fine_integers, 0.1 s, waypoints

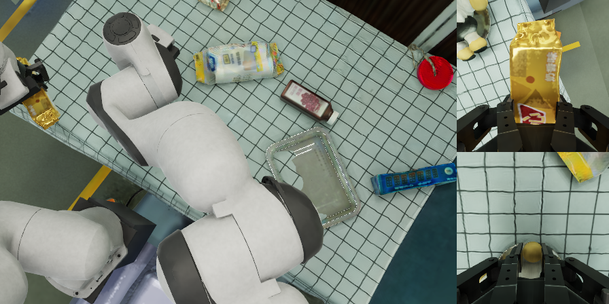R 388 313 70, -1 1 -100, -8 -100 -1, 22. L 220 510 172, -1 0 -100, -91 42 1, 42. Camera 192 -24 1087, 15 9 -99, 51 -86 0
38772,31257,7017,-31319,1265,100,2157,21978,50994,17171,16915,-26415,-93,4219

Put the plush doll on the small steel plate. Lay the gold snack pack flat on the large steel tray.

38980,31261,6158,-31315,1435,-111,5,21966,50993,17137,17108,-26335,0,306
